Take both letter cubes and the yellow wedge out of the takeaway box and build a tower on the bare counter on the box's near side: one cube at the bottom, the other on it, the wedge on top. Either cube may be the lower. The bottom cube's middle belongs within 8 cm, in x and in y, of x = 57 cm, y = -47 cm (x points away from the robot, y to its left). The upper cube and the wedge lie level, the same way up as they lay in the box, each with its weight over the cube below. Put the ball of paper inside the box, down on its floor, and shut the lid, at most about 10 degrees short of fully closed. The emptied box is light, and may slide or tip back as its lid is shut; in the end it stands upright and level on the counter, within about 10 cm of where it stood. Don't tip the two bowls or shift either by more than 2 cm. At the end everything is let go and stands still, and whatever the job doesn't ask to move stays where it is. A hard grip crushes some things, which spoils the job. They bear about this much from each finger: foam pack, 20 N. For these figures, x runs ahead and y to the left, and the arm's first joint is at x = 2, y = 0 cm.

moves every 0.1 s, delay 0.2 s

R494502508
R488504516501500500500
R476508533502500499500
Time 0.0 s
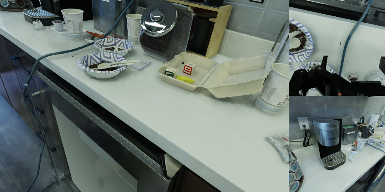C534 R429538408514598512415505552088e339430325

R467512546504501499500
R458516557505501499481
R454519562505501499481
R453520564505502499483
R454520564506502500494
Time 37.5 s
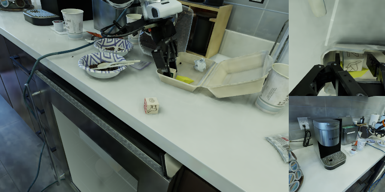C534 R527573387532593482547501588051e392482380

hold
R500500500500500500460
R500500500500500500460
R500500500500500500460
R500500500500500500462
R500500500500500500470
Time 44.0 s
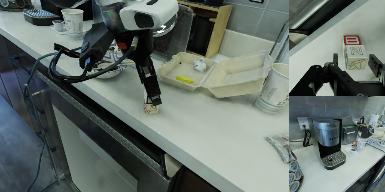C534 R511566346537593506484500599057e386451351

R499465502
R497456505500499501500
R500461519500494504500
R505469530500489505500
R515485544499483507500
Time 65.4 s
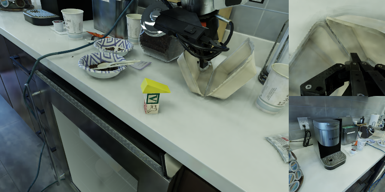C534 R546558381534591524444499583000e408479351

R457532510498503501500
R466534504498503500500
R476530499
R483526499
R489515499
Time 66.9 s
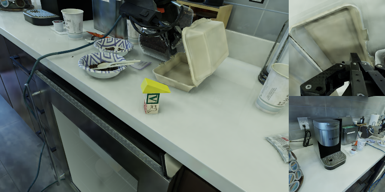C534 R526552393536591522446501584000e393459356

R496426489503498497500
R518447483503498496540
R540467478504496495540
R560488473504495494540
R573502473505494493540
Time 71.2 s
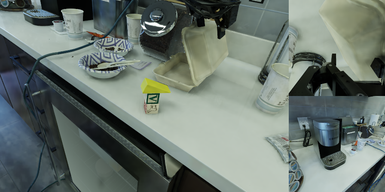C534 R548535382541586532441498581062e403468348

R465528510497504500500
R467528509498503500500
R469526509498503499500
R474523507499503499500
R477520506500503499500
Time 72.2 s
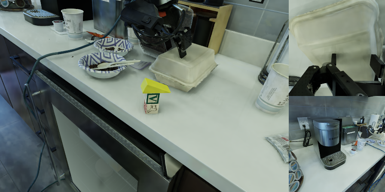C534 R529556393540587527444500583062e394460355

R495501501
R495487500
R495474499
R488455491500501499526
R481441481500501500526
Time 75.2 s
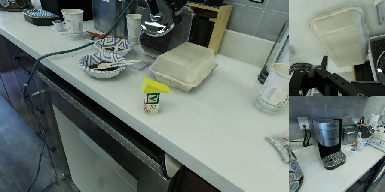C534 R517531382541587527445500584088e378443345

hold
hold
hold
hold
hold
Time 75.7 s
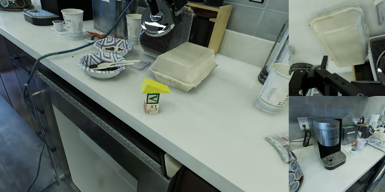C534 R517531382541587527445500584088e378443345

done
